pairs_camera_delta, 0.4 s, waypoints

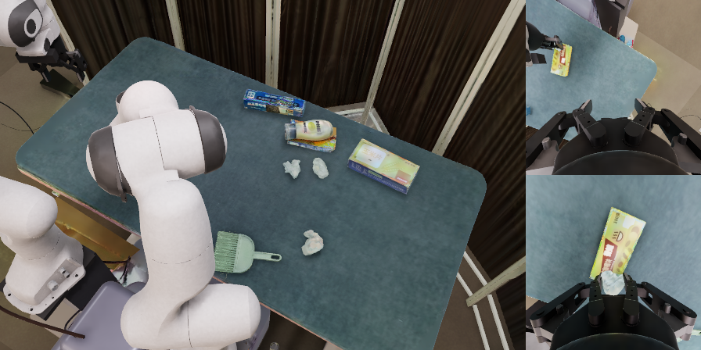R -307 -6 1335, 5 57 82, 100 -5 -2, 38. L -555 -271 1231, -1 53 85, -100 -1 -1, 85. Camera 1179, 1 -54 -84

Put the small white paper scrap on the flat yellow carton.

R: position x=-7 y=-1 z=+12 rotation rx=+0.5 ry=-0.5 rz=+0.6 grip=-38 | L: position x=+0 y=-1 z=+1 rotation rx=+0.0 ry=+0.1 rz=+0.1 grip=+1
